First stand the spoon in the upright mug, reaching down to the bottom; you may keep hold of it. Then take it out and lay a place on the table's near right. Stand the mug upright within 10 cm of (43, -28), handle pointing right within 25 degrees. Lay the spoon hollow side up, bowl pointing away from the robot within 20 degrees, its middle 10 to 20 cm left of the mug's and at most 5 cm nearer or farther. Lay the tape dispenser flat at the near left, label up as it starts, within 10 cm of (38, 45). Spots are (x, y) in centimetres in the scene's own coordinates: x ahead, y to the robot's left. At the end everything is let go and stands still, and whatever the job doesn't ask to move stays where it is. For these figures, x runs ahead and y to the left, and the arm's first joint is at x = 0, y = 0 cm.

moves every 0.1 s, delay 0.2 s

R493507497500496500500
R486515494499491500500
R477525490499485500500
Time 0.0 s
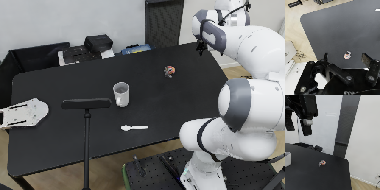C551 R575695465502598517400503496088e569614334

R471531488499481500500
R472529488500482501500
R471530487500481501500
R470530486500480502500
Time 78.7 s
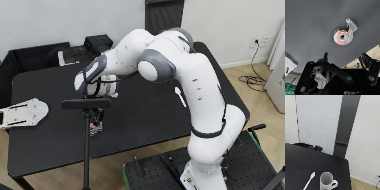C551 R432773430471591469574500432088e518633399

hold
R499502501
R499503501
R499503502
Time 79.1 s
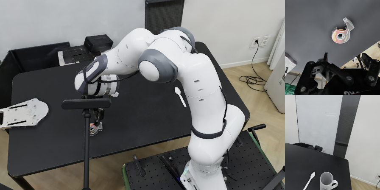C551 R432772430472591469574500432088e518632398

R498502501
R498502501
R498502501
R498502501
R498502501
R498502501
R498502501
R498502501
R498502501
R498501502
R497500502
R498500502
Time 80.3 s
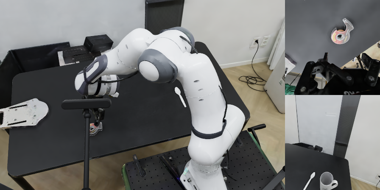C551 R432773430472591469574499432088e518633398

hold
hold
hold
hold
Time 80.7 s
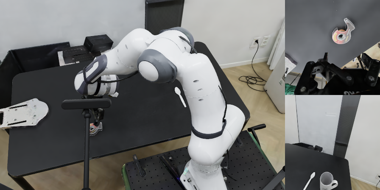C551 R432773430472591469573500432088e518633398

done
